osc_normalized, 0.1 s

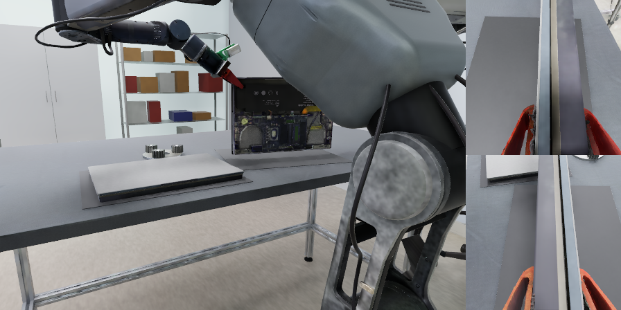R 260 -357 252, 18 81 -56, 98 -22 -1, 22. L 334 -40 245, -19 -77 -62, -97 23 1, 22. Camera -509 451 254, 85 -48 -23, -49 -87 0

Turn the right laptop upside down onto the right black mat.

[-0.027, 0.005, -0.001, 0.005, 0.024, 0.005, 0.81, -0.034, 0.008, -0.001, 0.008, 0.031, 0.005, 0.85]
